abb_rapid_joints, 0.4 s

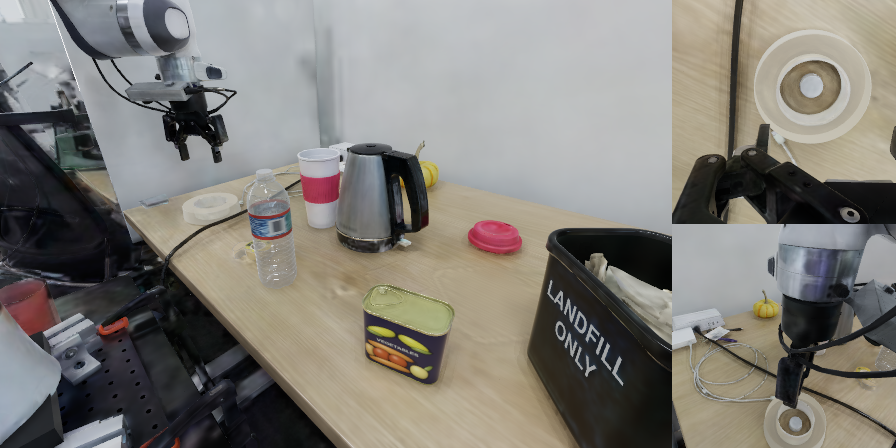R joints 39 13 3 -130 -1 144 12, 400 364 132, 0 0 -100, -49 87 0, 89. Camera 133 -412 336, 59 68 -45, 74 -67 -3
MoveAbsJ [38.8,12.6,3.5,-129.6,-1.0,143.7,12.2], vmax, fine, tool0;
g_MoveTo 88.7;

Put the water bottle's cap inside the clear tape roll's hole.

Stop;
